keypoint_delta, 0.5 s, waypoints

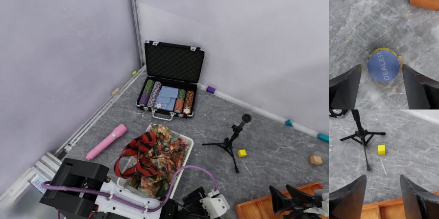R 368 608 111, -7 19 98, 100 1 7, 50. L 138 734 71, 69 62 37, 45 3 -89, 60. Camera 786, 0 83 56, 100 0 0

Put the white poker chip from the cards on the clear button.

R500500500504500500495499500 L500375591487511506482517493
